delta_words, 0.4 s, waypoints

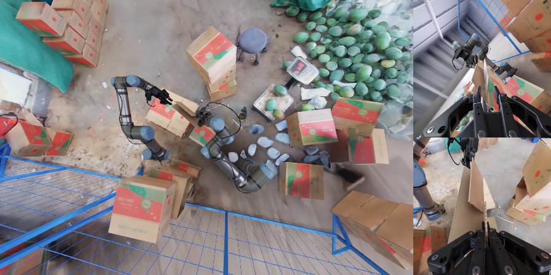R -171 1034 308, -45 80 39, 66 1 75, 4. L -422 1043 451, 82 14 -56, -45 75 -48, 34. Camera 1641, -12 98 15, 99 13 0

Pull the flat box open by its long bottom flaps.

R right 0 tipaway 0 close 4 L right 42 up 3 near 31 tipnear 3 tipleft 3 open 1
